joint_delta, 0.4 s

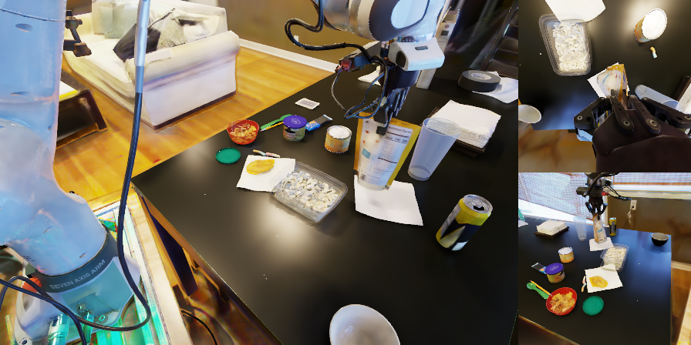R joints -7 28 -2 -92 -1 125 69, 694 -100 222, 6 -4 -100, 97 24 5, 21. Camera 141 -406 573, 40 64 -66, 84 -55 -2

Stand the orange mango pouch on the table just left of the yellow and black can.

R454508495530534465463479
